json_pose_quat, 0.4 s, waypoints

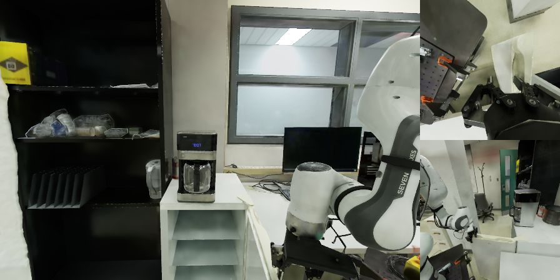R 307 192 -15, 6 0 -100, 82 58 5, 60. Camera 150 648 443, 75 -65 -14, -66 -76 1
{"arm": {"position": [0.307, 0.192, -0.015], "rotation": [0.028, 0.460, 0.887, 0.015], "gripper": 0.060}}

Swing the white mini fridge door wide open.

{"arm": {"position": [0.296, 0.182, -0.004], "rotation": [-0.004, 0.433, 0.901, -0.019]}}
